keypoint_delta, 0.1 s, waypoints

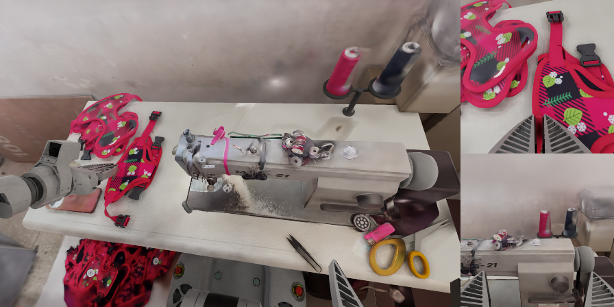R 148 308 -16, 12 35 93, 99 2 -14, 119. L -446 545 265, 1 83 56, 96 14 -23, 8. Camera 594, -12 88 46, 99 14 0

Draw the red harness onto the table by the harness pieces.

L484501500489498504505500500
